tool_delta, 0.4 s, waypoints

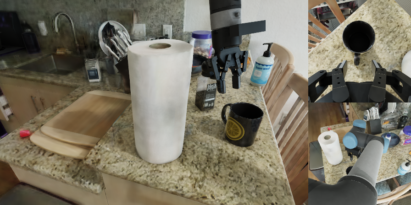R 209 241 478, 14 96 -26, -88 0 -47, 47. Camera 384, -1 52 85, 100 2 0

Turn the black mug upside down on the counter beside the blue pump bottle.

R501495548498500508501
